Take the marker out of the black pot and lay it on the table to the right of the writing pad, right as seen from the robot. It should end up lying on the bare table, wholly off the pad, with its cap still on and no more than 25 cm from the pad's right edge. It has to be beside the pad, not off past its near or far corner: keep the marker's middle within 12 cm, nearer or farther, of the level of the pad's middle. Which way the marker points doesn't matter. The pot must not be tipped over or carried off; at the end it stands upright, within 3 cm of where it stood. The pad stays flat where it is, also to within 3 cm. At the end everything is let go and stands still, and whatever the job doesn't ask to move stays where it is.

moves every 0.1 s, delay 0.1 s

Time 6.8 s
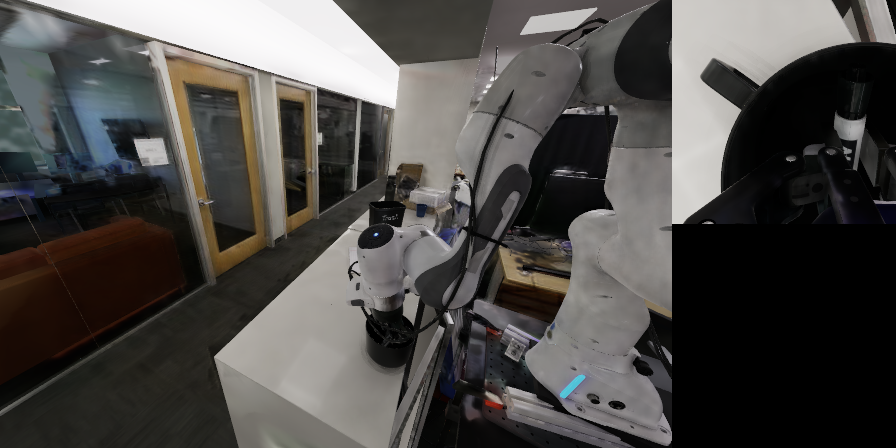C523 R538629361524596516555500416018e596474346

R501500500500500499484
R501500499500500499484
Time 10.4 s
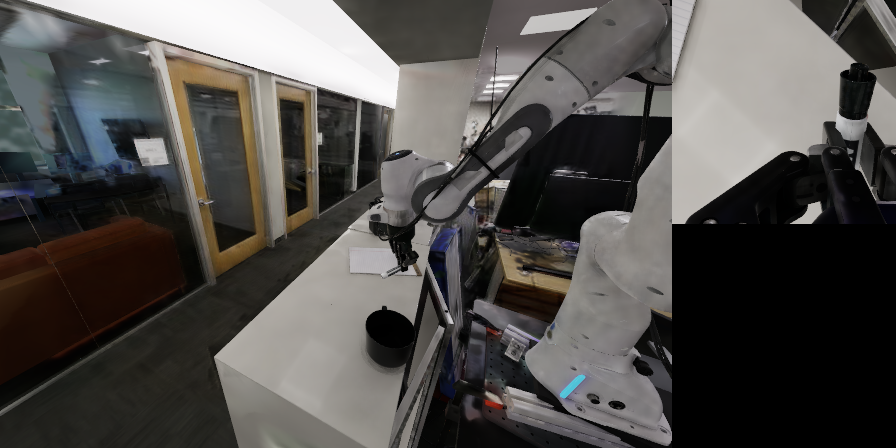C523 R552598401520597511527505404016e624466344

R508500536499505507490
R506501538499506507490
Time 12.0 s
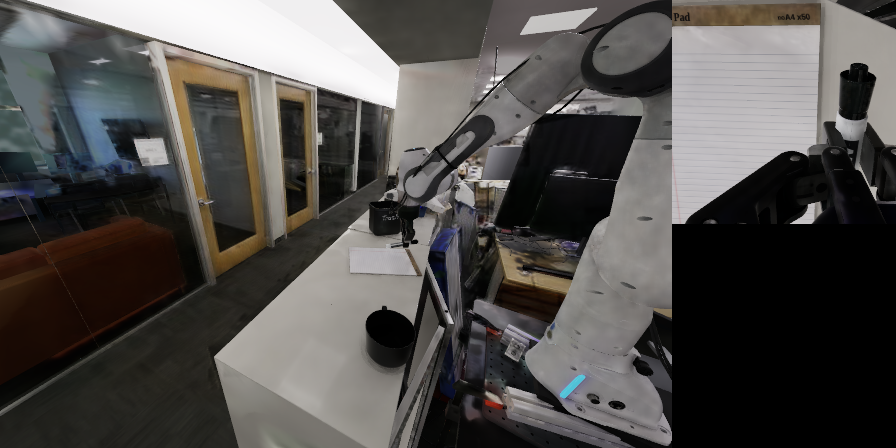C523 R567602444507600506493506400016e617470359

R505509543501506506490
R506510546502506506490
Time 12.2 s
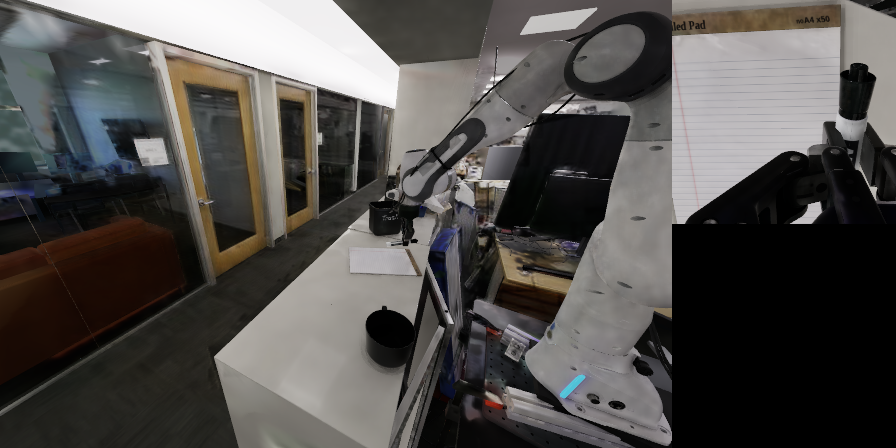C523 R568604450505600505489506401016e615471363

R507511551502507507490
R506509544502505506490
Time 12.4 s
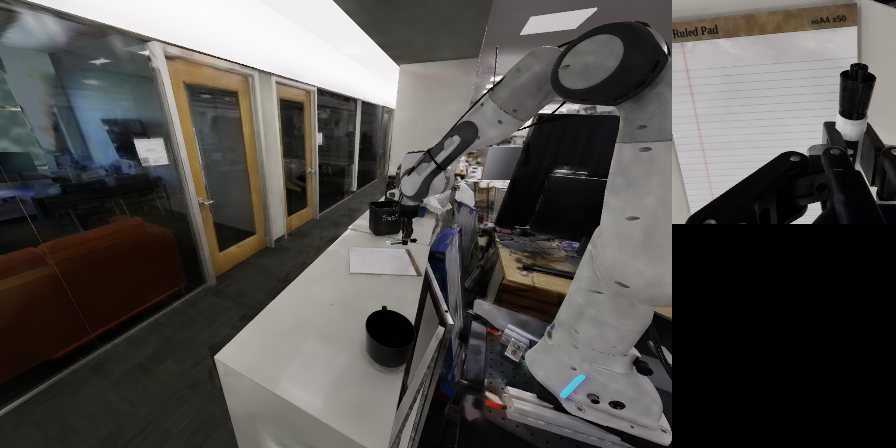C523 R569605455504600505485505401016e613473366

R507510546502506506490
R507510547502506506490
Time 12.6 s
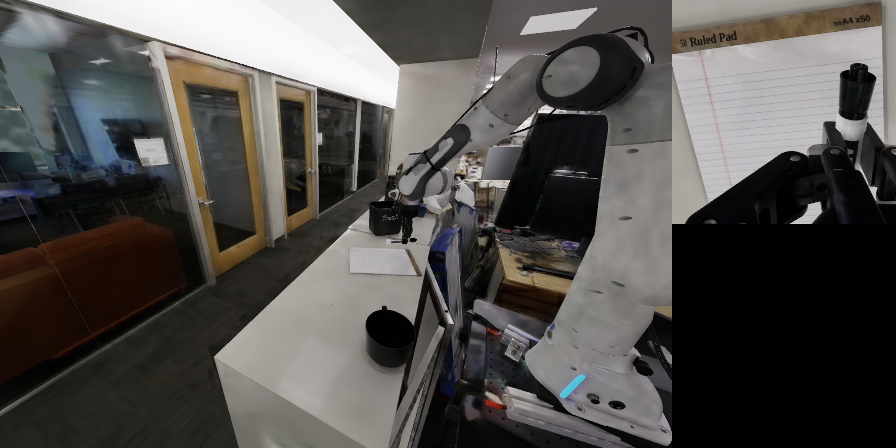C523 R571607460502600504481505402016e612475369

R508510552502507507490
R507508545503505506490
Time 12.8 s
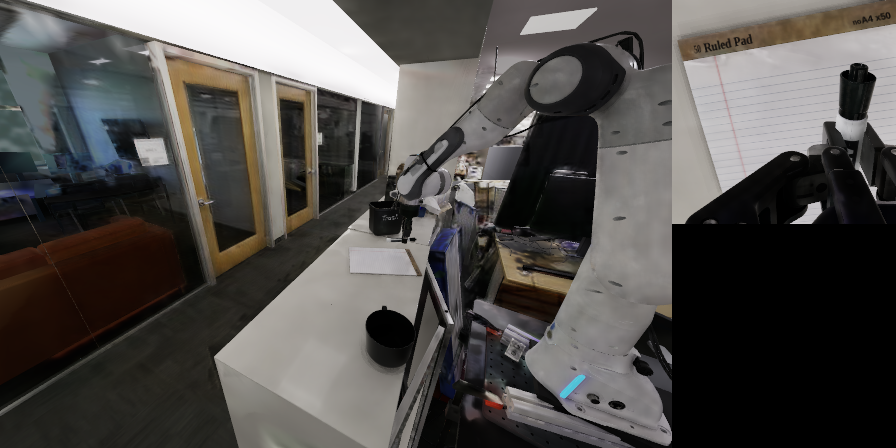C523 R572609466500600504476504403016e610477373

R507509547503506506490
R506510548503506506490
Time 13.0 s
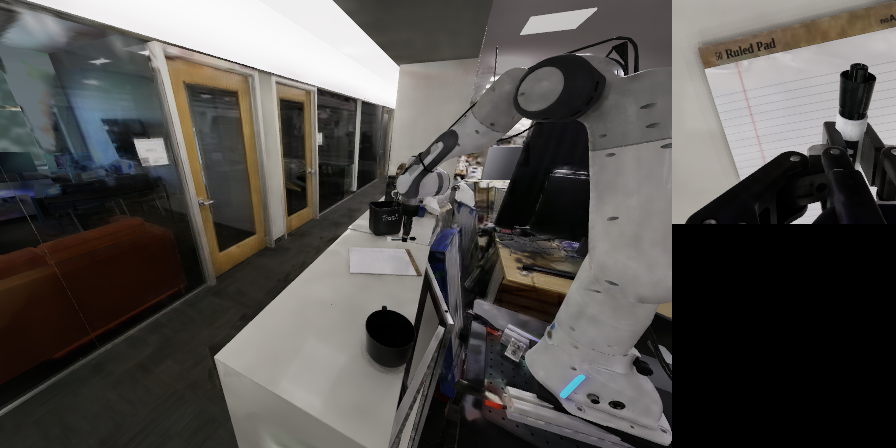C523 R575611471499600504472504404016e609479377

R506511552503507507490
R505508545503505506490
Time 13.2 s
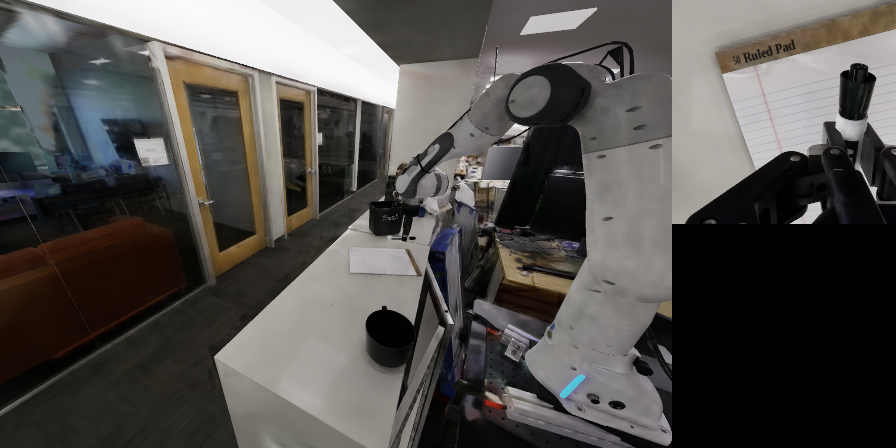C523 R576612477497600505468503405016e608481380

R506509546503506506490
R507509548502506506490
